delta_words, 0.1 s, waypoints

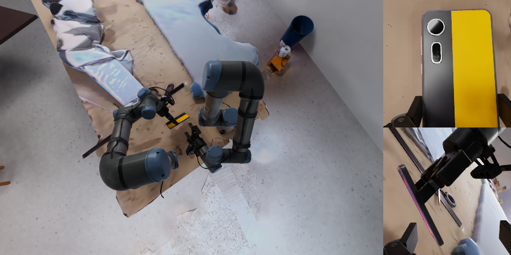R -25 988 148, -53 32 79, 27 -81 51, 87. L -116 1082 204, 52 76 -39, 51 -64 -57, 78. Camera 1163, 0 99 15, 100 0 0

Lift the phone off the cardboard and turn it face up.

R down 1 tipaway 0 open 1 L up 26 near 4 tipnear 17 ccw 6 tipright 5 close 40
